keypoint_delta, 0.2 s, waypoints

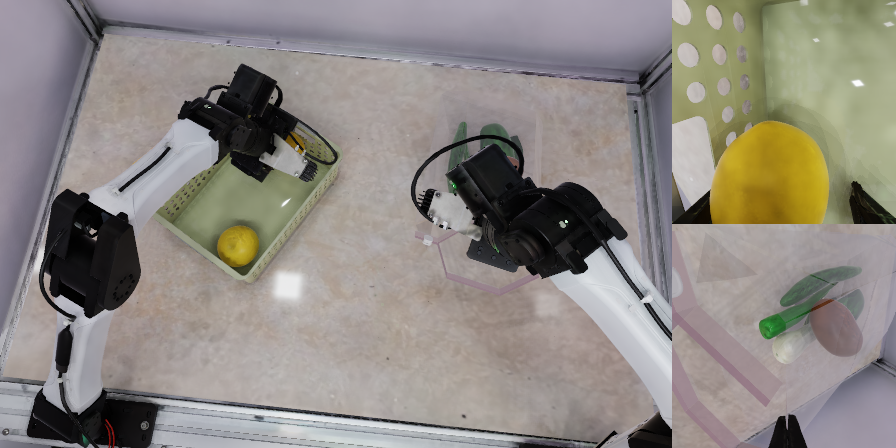R 235 693 237, 16 91 39, 30 -42 86, 1. L -95 873 443, 31 90 30, -52 43 -74, 79. Camera 920, 1 95 32, 100 -1 0

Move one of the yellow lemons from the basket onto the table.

R500500500501498504498502496 L503511500499496506490506496
